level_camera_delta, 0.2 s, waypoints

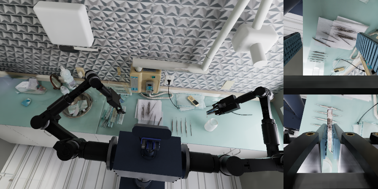R 518 1018 540, -52 85 5, -6 -9 99, 7. L -111 1004 567, 37 93 8, -19 -1 98, 83. Camera 1298, 2 83 56, 100 -2 0

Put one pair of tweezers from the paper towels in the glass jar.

R536477490492511513493 L500500500500500500502
